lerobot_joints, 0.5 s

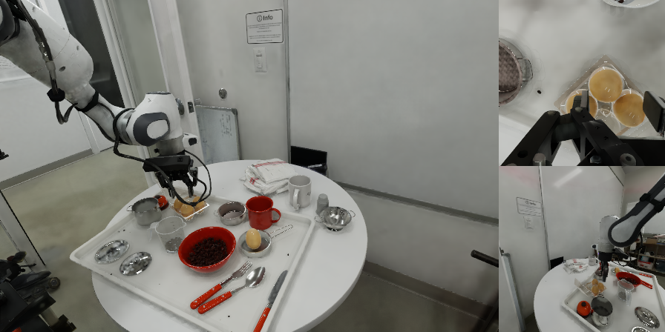R joints 22 45 -12 -99 13 143 -28, 646 129 116, -1 0 -100, -52 85 1, 53. Camera 149 -517 598, 72 52 -46, 54 -84 -9
{"j1.pos": 21.6, "j2.pos": 45.0, "j3.pos": -11.6, "j4.pos": -98.9, "j5.pos": 13.1, "j6.pos": 142.9, "j7.pos": -28.1, "grip.pos": 62}

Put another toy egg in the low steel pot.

{"j1.pos": 20.8, "j2.pos": 50.2, "j3.pos": -10.5, "j4.pos": -96.2, "j5.pos": 13.9, "j6.pos": 145.9, "j7.pos": -28.6, "grip.pos": 63}
